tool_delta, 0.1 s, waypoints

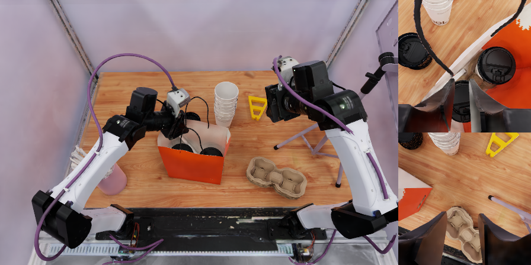R 216 604 445, -27 70 67, 93 -1 38, 37. L -62 695 444, 73 54 43, 56 -11 -82, 17. Camera 945, -2 85 52, 100 2 0

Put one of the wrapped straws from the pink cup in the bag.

R501500500501500499499 L500499500501500500501
